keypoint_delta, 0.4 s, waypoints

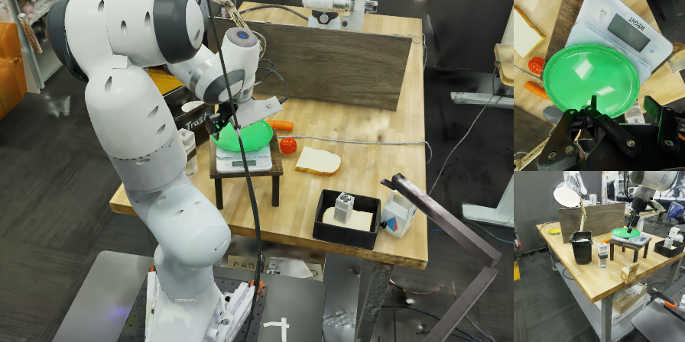R -77 798 1074, -13 95 28, -82 5 -57, 76. Camera 1017, 0 66 75, 100 0 0

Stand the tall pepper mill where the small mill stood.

R388531586447509487509498441
